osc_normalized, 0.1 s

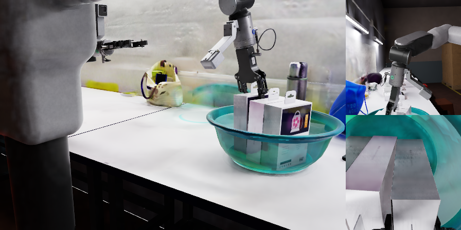R 462 -302 167, 22 -16 -96, 35 93 -8, 50. L 414 95 305, -3 -99 12, -100 2 0, 69. Camera -368 -654 333, 77 59 -25, 61 -80 0

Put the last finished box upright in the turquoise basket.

[-0.002, -0.004, -0.012, 0.000, 0.000, 0.000, 0.76, 0.000, 0.000, 0.000, 0.000, 0.000, 0.000, -0.98]
